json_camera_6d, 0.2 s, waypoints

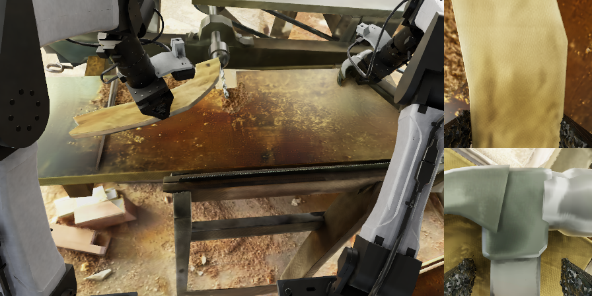R 384 -192 818, -12 26 96, 81 -53 24, 64. L -135 -91 658, 17 47 86, 48 72 -49, 61. Camera 569, 3 -57 -82
{"right": {"position": [0.384, -0.192, 0.818], "rotation": [-0.570, -0.809, 0.147, 0.813, -0.529, 0.244], "gripper": 0.064}, "left": {"position": [-0.135, -0.091, 0.658], "rotation": [0.859, -0.502, 0.101, 0.482, 0.725, -0.492], "gripper": 0.061}}

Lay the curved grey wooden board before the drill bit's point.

{"right": {"position": [0.384, -0.192, 0.818], "rotation": [-0.569, -0.810, 0.142, 0.814, -0.530, 0.237], "gripper": 0.064}, "left": {"position": [-0.097, -0.090, 0.656], "rotation": [0.920, -0.392, 0.009, 0.335, 0.773, -0.539], "gripper": 0.021}}
